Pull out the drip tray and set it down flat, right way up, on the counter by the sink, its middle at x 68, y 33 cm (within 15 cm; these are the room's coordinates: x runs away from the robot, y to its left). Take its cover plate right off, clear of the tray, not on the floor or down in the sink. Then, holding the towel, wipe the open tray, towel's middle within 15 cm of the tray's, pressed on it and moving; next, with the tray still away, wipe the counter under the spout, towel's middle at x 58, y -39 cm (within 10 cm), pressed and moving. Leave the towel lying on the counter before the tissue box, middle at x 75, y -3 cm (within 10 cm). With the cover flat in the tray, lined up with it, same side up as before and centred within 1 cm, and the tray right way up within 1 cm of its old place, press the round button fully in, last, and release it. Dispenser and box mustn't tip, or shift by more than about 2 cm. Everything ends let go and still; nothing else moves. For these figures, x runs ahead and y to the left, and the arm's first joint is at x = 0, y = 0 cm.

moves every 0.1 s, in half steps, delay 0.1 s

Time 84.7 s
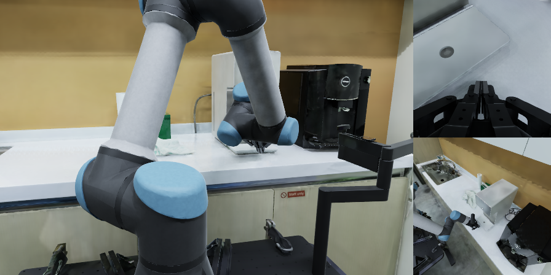C513 R549572526529576558589500454001

R493516522
R495510516
R496504514
R498498508
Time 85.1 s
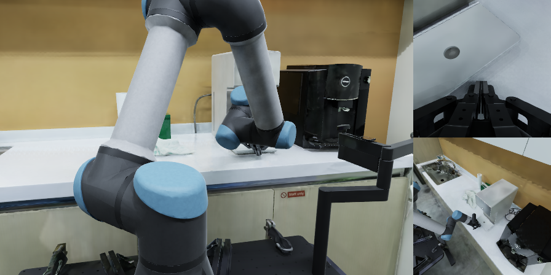C513 R548575529529576557589500454001

R498498510
R500498509
R498500510
R498500508
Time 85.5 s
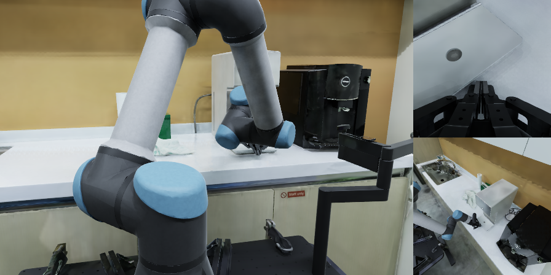C513 R548575530529576558589500454001

R496500509
R496498509
R496498509
R493498508
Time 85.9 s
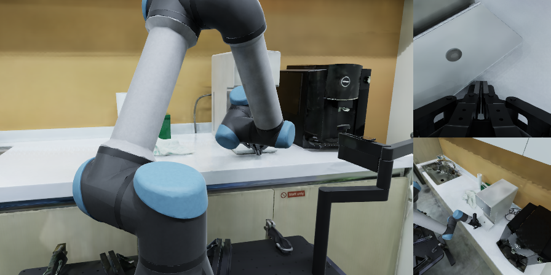C513 R548575531530576557589500454001

R495498507
R493498508
R495498507
R500500500500500500499
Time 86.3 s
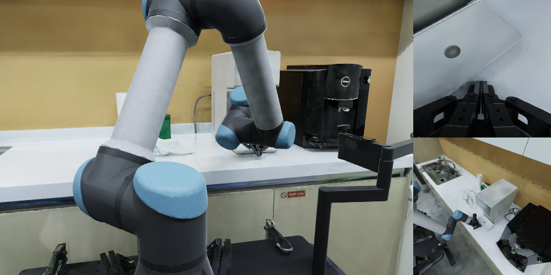C513 R548575530530577557588500453001

R500500500
R501500493
hold
hold
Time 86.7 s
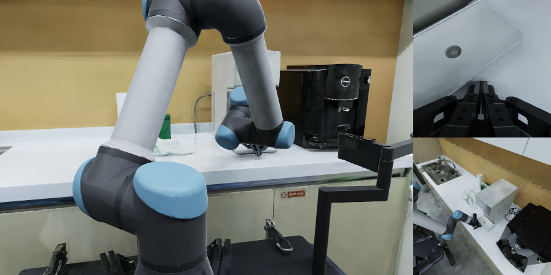C513 R548575530530577557588500453001

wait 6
R502490492
R504480482
R499474480504514498538
R492474484505528497538
R478474493508550494536
